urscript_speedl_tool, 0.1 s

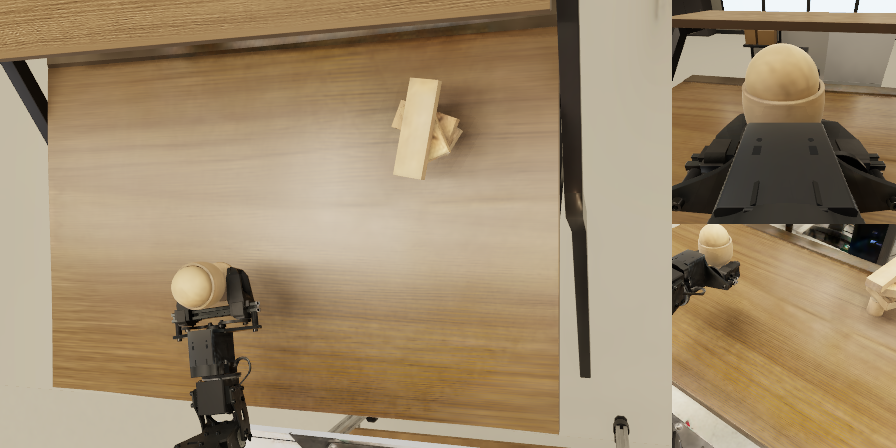R -389 717 -84, -17 15 97, 99 0 17, 43. Camera 807, -33 94 -3, 94 33 0

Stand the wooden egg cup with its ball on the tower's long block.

speedl(in_tool([0.064, 0.080, 0.077, -0.15, 0.07, 0.00]), a=5)
rq_move(68)
